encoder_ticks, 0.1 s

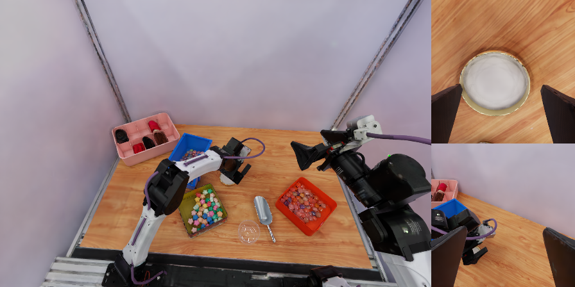R joints 14 49 71 -16 -12 -4, 281 -200 463, 89 45 9, 44 -89 10, 91. L joints -37 132 105 -33 0 1, 424 -20 37, 39 -32 -86, -62 -78 0, 91. Camera -92 31 849, 66 3 -75, 7 -100 2
2209,2611,2856,1861,1909,2001,91,1622,3551,3245,1676,2050,2063,91

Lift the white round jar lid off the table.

2209,2611,2856,1861,1909,2001,91,1631,3586,3257,1676,2048,2062,91
